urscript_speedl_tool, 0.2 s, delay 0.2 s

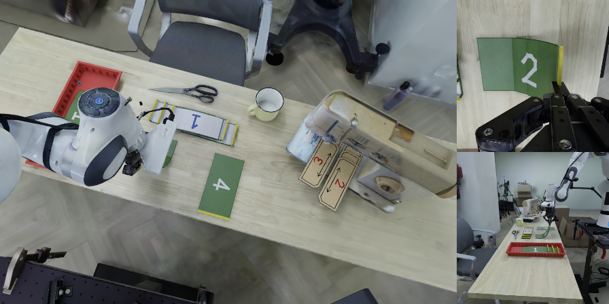R -199 789 244, 0 100 -1, -25 -1 -97, 4. Camera 910, 6 94 33, 100 -6 0

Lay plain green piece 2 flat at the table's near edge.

speedl(in_tool([-0.001, 0.091, 0.110, 0.00, 0.00, 0.00]), a=5)
rq_move(254)
